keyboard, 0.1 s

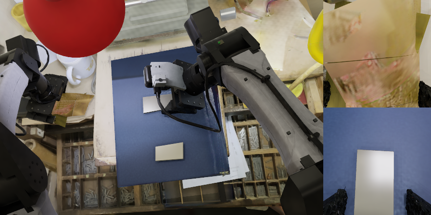R -81 583 242, -70 71 -8, -11 1 99, 60. L -414 684 286, -18 98 2, 21 2 98, 86. Camera 710, -14 92 35, 99 15 0

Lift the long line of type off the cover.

R> x5 L> x5
